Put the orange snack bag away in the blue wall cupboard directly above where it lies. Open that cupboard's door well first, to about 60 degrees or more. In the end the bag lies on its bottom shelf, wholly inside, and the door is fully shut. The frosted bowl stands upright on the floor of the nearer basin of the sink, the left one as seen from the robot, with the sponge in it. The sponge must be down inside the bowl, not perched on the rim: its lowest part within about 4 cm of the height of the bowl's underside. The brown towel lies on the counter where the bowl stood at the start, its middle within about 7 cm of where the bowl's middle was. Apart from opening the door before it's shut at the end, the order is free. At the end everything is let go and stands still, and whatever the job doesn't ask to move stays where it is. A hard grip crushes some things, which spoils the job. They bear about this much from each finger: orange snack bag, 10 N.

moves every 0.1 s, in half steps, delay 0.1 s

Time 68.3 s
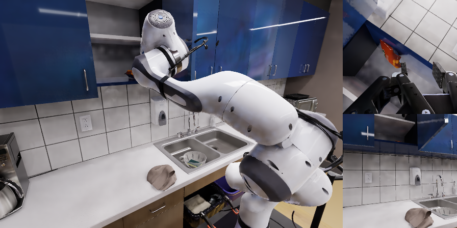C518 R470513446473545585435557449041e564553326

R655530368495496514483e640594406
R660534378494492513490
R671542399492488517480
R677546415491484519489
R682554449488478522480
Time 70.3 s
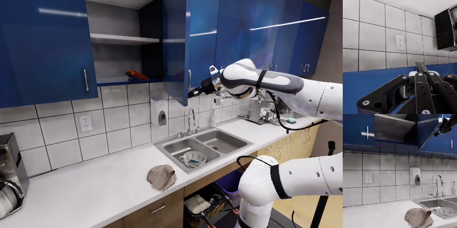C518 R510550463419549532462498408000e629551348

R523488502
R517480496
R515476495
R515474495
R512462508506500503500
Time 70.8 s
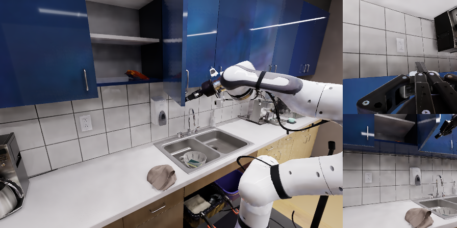C518 R511551464419549532462497408000e629551349

R507452522506498503500
R501442544507498501500
R491436560507496501500
R472438561506496500500
R455440559506498500500
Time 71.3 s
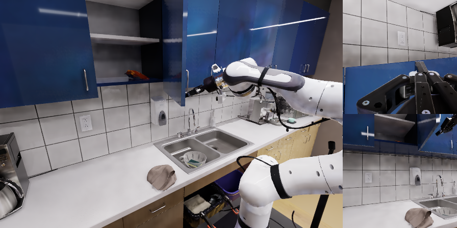C518 R511543468417546532463499407000e628549352

R438454541
R429464525504506498500
R423474511503508500500
R419478500501512501500
R406478496501514501500
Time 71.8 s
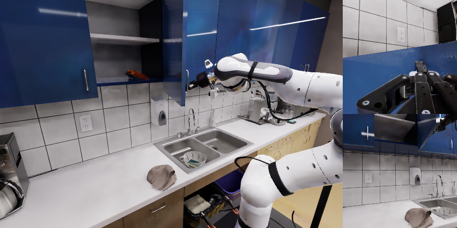C518 R502540470418546533463501407000e624543357

R393478492500516503500
R378480494499518501500
R370482500499520501500
R367482512499520501500
R367482522499520501500
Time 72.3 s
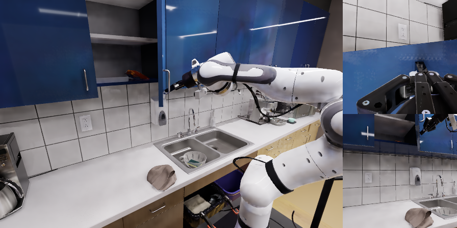C518 R483540466421546540456502410000e614537359

R367482533499520501500
R367482542499520501500
R369480551500520503500
R370480557500518503500
R369480564500518503500
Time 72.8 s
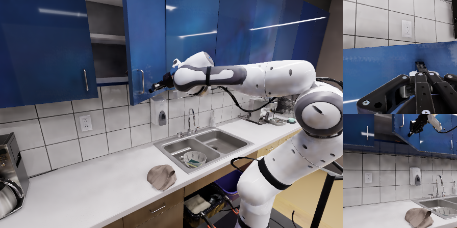C518 R461540470426547548447501416000e594530364

R369480570500518503500
R372478578502518504500
R374478582500516506500
R381478583500516506500
R388476585499514507500
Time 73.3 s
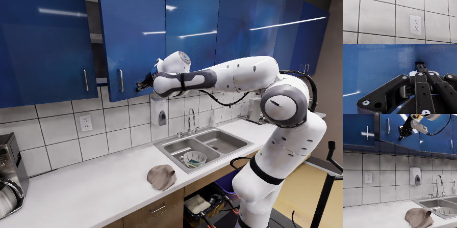C518 R443540481432548556438504422000e577527374

R406476574500512508500
R422476562499508510500
R444476544498506509500
R462474530498504509500
R471476520499502507500
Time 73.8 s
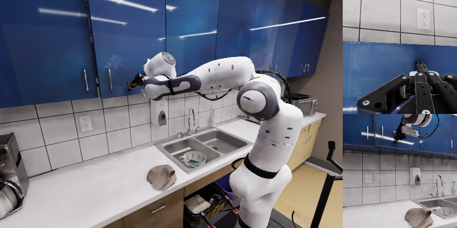C518 R433540490434547558435502424000e569527385

R478478515
R481482512
R481484512
R482486514
R481486515
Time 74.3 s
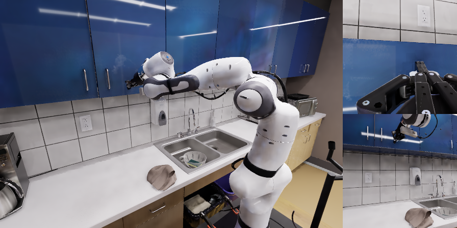C518 R432539491433546558435502424000e567528387

R484486512
R485486511
R485486508
R486486506
R487486505
